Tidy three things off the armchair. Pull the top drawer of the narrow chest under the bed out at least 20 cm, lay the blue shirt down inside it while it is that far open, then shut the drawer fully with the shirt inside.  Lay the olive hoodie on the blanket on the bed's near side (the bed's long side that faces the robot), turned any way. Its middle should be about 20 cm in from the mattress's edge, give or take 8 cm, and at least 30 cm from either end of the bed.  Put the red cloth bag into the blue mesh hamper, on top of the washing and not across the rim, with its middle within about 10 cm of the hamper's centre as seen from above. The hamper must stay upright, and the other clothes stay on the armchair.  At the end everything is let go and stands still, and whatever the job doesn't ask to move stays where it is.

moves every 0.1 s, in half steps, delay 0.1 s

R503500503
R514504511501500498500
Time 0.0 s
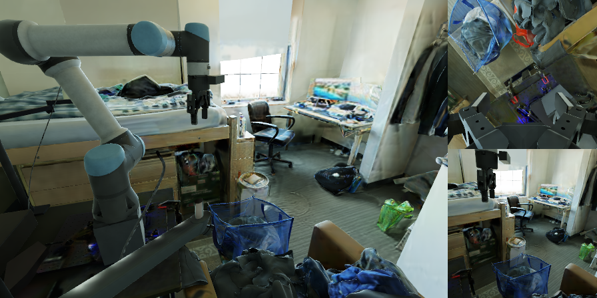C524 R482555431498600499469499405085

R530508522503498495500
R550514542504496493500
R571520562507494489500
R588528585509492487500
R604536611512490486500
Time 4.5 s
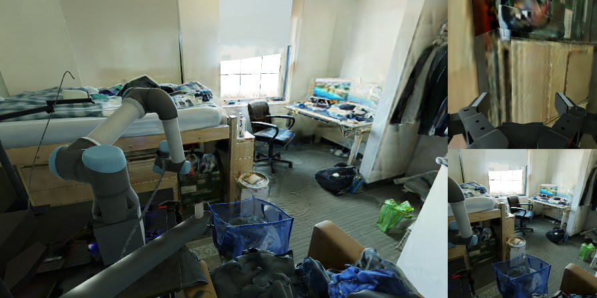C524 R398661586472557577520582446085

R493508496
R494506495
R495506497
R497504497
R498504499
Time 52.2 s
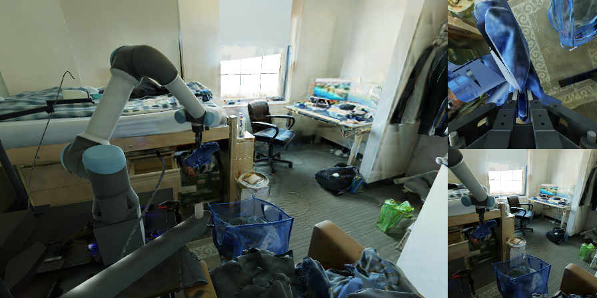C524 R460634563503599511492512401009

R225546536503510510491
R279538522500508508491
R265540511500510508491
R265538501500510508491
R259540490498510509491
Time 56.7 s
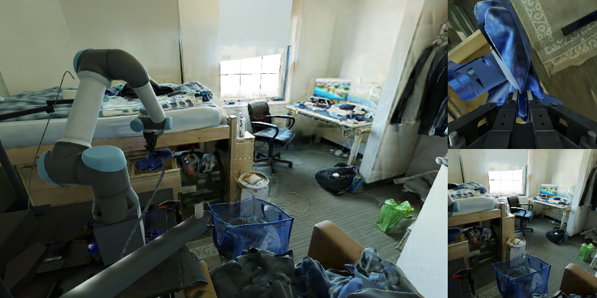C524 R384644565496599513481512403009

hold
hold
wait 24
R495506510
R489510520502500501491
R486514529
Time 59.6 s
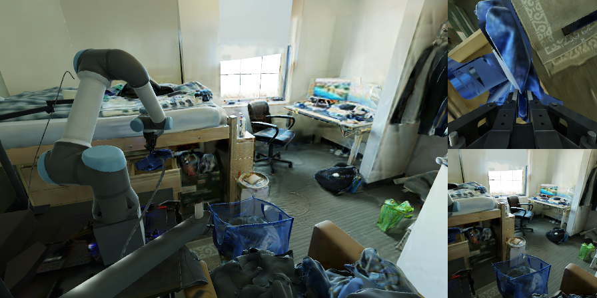C524 R384644565496599513481512403009

R481518535
R478522538503498503491
R477522540
R475524541503498503491
R479520533
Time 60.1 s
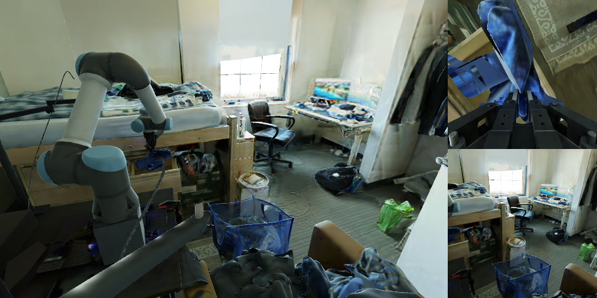C524 R382645570495599515481514403009

R478524532
R478526530502498501491
R478530532504498501491
R476534532
R477536534504498501491
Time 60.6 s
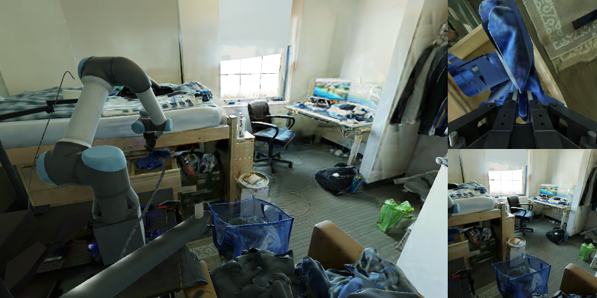C524 R379648576494598517481515403009

R475536535
R475536535505498503491
R481530527
R483534522
R484540517
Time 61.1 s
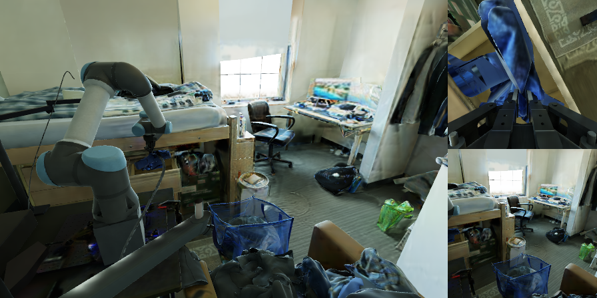C524 R377652581493598519482518403009

R485546513
R485550513500498500491
R484552511
R487554512502498499491
R487554512
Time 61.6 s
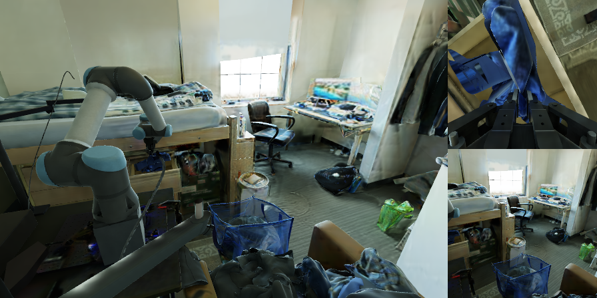C524 R375657584493598520482519403009

R488546510
R490546507500498500491
R489548505
R491550505501496502491
R491554505
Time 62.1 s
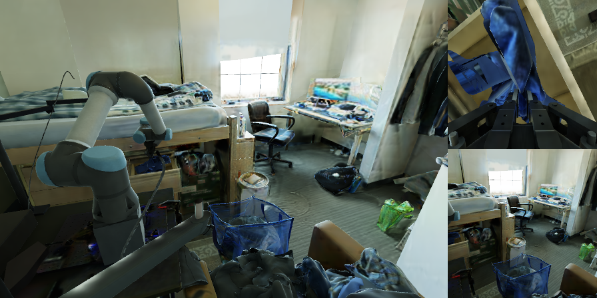C524 R374664586493597521483520403009

R489556505
R489556505
R491558505502498499491
R490548503
R490548503
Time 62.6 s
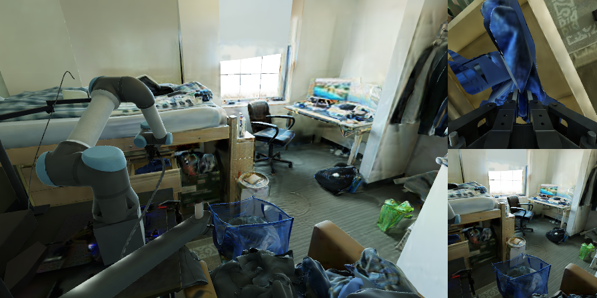C524 R373671587492597522484520403009

R490548503
R490552503
R491554505
R491556505
R491556505
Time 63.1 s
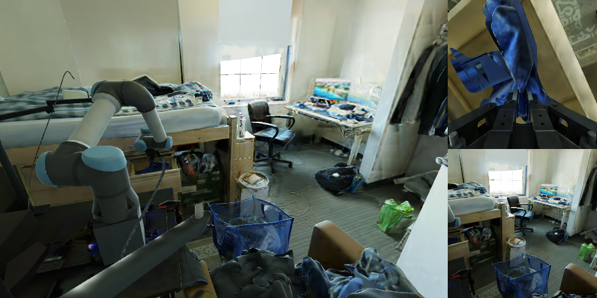C524 R372677588492597523484521404009

R491556505
R491556505
R491554505
R491552505
R491548505
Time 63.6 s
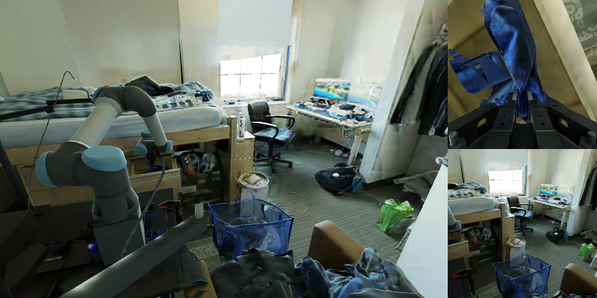C524 R372684589492597523484521404009

R491546505
R492540502
R492538502
R492534502
R492532500
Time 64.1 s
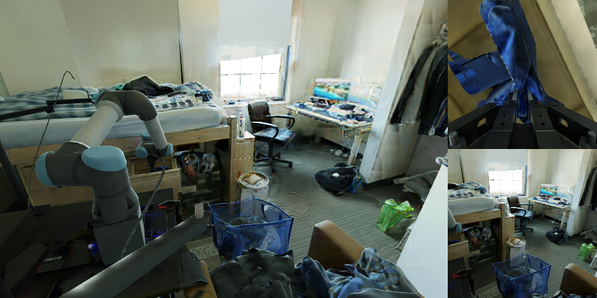C524 R371689590492597523484521404009

R494530500
R494530500
R494528500
R493528498
R493526498
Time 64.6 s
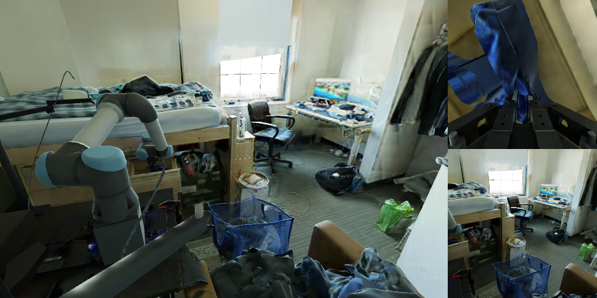C524 R371693591492597523484521404009

R493524498
R495522497
R495522497
R494520495
R494520495
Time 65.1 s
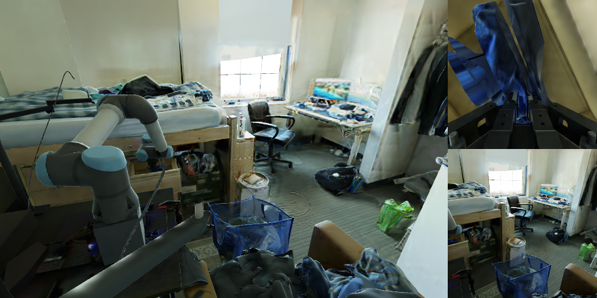C524 R370695592492597523484521404009

R494518495
R494518495
R495518497
R495518497
R495520497
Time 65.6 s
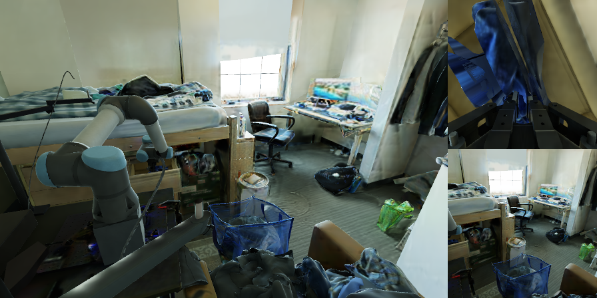C524 R370696592492597523484521404009

R494520495
R494520495
R494518495
R494516495
R494514495
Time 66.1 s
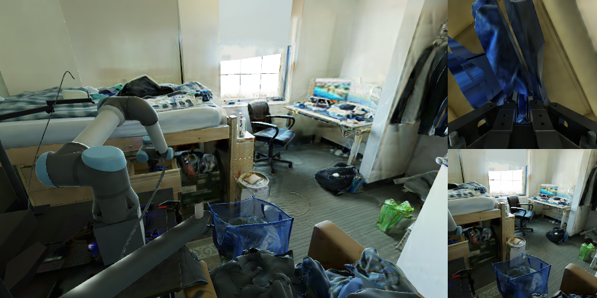C524 R370697592492597523484521404009

R494512495
R494512493
R496512495
R496508495
R499506496
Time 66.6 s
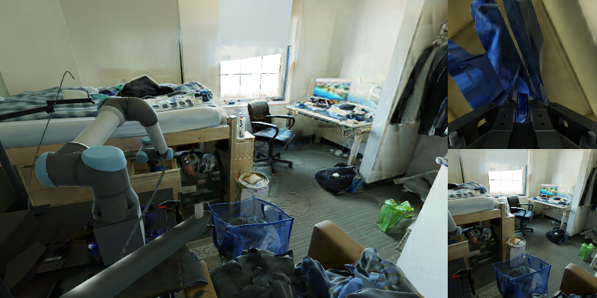C524 R370698592492597523484521404009

hold
hold
hold
hold
hold
R500498500500498500540
